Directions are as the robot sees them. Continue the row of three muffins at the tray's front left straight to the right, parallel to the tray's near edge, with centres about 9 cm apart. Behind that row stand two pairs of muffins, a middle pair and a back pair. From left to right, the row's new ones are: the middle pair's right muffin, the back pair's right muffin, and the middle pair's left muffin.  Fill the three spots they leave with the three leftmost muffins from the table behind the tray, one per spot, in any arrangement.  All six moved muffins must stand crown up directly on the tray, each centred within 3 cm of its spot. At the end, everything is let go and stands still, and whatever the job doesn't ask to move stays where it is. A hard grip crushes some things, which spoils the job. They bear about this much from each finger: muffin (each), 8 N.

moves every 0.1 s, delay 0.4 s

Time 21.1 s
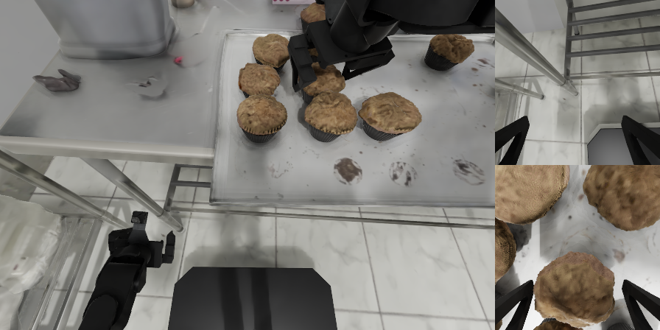C560 R533568329491596525595501532094e605504297 L437652284491573567599516496099e431595178

R497498500501499500495
R498498500
R497498500
R497498499
R497498499
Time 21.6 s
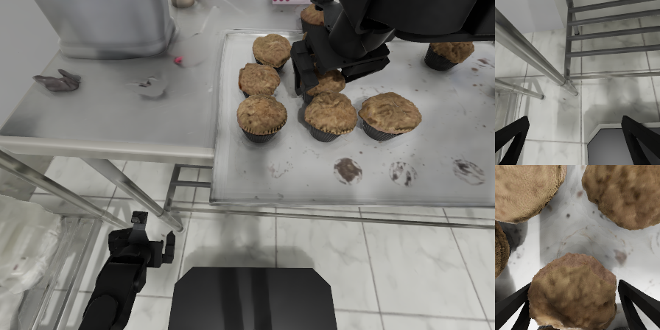C560 R533570329492597524595500532085e605505298 L437652284491573567599516496099e431595178

R498498499
hold
hold
R500499500500500500495
R500500500500500500495
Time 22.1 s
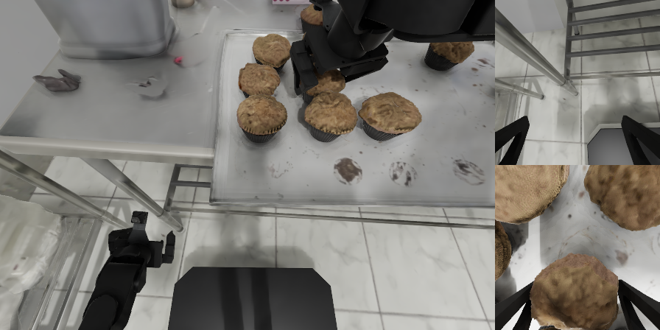C560 R533570329492597525595500532083e604505298 L437652284491573567599516496099e431595178

R500500500500500500495
R500500499500500500495
R500500500500500500495
R500500500500500500495
R500500500500500500495
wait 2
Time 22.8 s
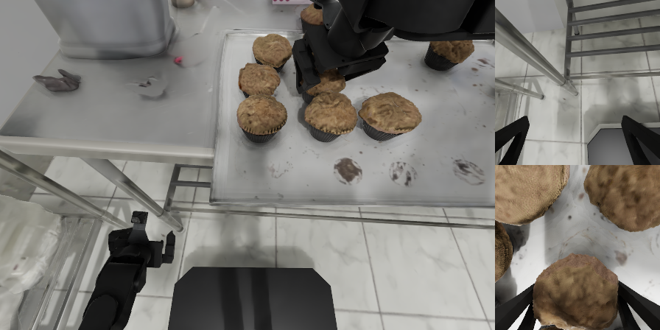C560 R532569329492596525595500532074e604505298 L437652284491573567599516496099e431595178

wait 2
R500495500
R500489500
R499478500
R499470500500500501500
R498462500
R498459500
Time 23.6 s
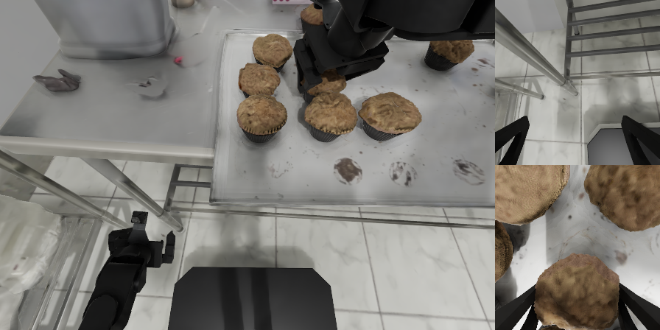C560 R533568329492597525595499532071e604503298 L437652284491573567599516496099e431595178

R499464501
R499471502
R500485502
R500493503
R501498502
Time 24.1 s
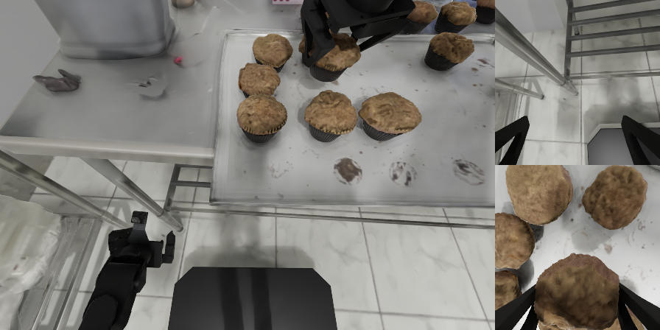C560 R532554328492596525594499533071e604495295 L437652284491573567599516496099e431595178

R501498501
R501498501
R501498501
R500498502
hold
hold
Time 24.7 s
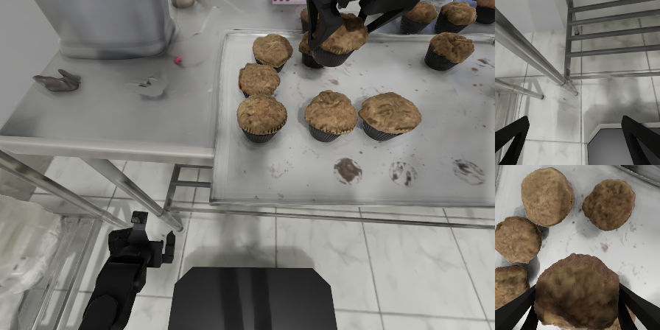C560 R532549328492596526594499533071e604491293 L437652284491573567599516496099e431595178

hold
hold
R510500495500497501500
R520500491500495501500
R534500487500494500500
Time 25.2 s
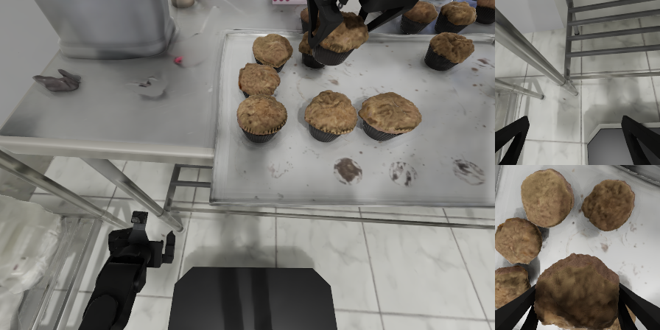C560 R532548329492596525595500532071e604491293 L437652284491573567599516496099e431595178

R536500484500490500500
R536501483501490499500
R538503484501491499500e535499462
R536503483501490499500e532499461
R537502484500491499500
R537504483499491499500
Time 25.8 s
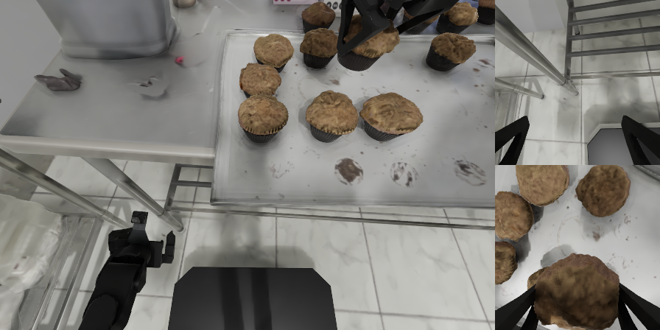C560 R543548326486596523590502544071e618492285 L438652286491573567599516496099e430595180

R537503484500491499500
R536502485501491499500
R536504486501492500500
R536507486500492500500
R535514489500494499500e514509465
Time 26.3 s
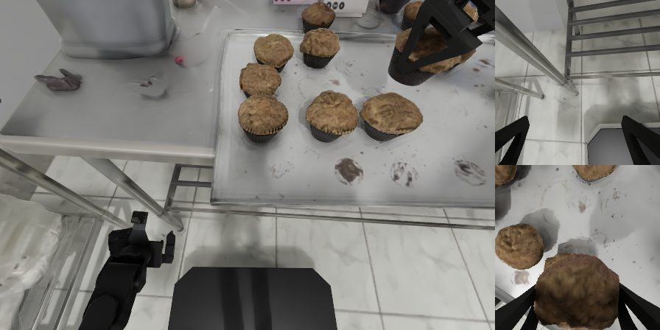C560 R560548318482596520579502561071e633494266 L438652286491573567599516496099e430595180

R533520491500495499500e511508471
R521528494
R511530498
R504528496
R502524496
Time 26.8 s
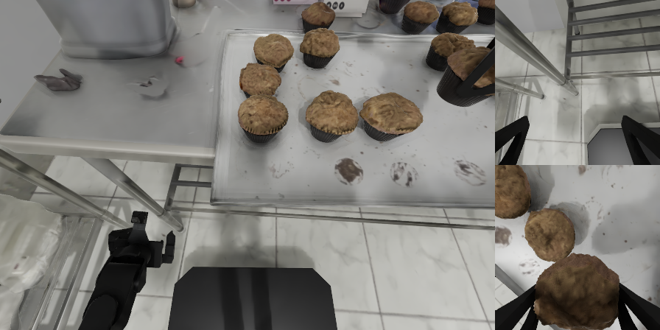C560 R575551310479596517566501575071e642499248 L438652286491573567599516496099e430595180

R501520497
R500520496
R500518496
R500515496
R501512496
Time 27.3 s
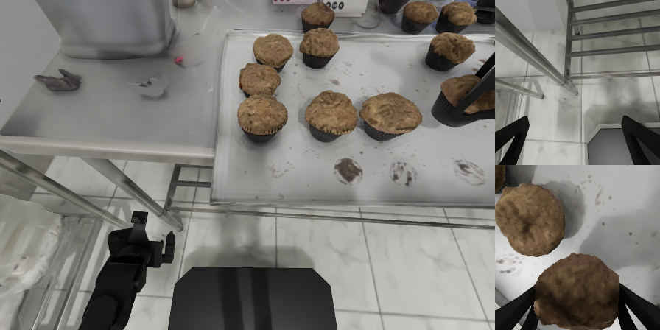C560 R579561310479596518566500575071e643502245 L438652286491573567599516496099e430595180

R501511497
R500512497
R500513496
R500512496
R500509497
